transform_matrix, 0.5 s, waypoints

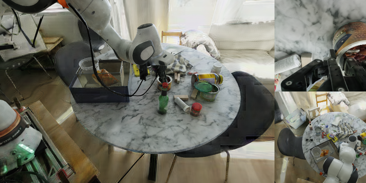R 672 -260 51, 21 -24 -95, 74 67 0, 9. Camera 123 -586 578, 52 53 -67, 68 -73 -5
matrix: -0.632 0.745 0.213 0.672 0.705 0.667 -0.242 -0.260 -0.322 -0.002 -0.947 0.051; gripper: 0.009

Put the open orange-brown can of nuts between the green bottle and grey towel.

matrix: -0.629 0.747 0.213 0.672 0.707 0.664 -0.243 -0.260 -0.323 -0.002 -0.946 0.051; gripper: 0.038
